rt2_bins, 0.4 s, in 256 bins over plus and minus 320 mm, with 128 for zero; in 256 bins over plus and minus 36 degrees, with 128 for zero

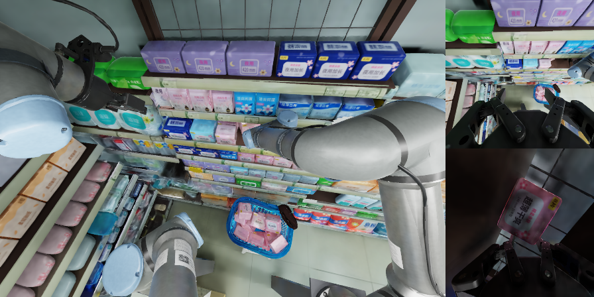R 820 -141 68, 99 -9 -12, 15 46 88, 52. L 375 360 427, 47 -1 -88, -1 -100 0, 88. Camera 73 -4 764, 52 19 -83, 20 -98 -10

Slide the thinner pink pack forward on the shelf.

0 119 124 128 128 129 128 103 128 128 128 128 128 128 0
